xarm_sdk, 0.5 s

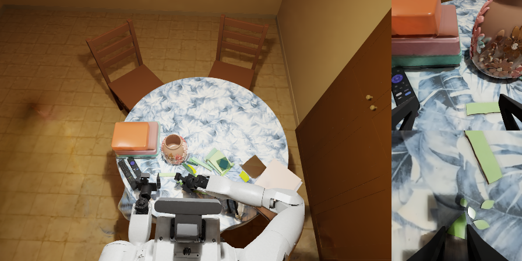R 418 60 27, 17 53 -83, 95 -30 0, 23. L 440 244 126, 92 -1 -40, 0 -100 1, 89. Camera 26 -16 1401, 49 1 -87, 3 -100 1
right.set_servo_cartesian([418.1, 60.5, 26.8, -180.0, -34.0, 72.6])
right.set_gripper_position(219)
left.set_servo_cartesian([439.6, 243.9, 126.4, 178.4, -66.4, 1.4])
left.set_gripper_position(838)

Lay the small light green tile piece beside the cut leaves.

right.set_servo_cartesian([420.7, 59.9, 34.4, -180.0, -33.9, 72.9])
right.set_gripper_position(320)
left.set_servo_cartesian([438.6, 242.9, 124.4, 178.4, -66.4, 1.4])
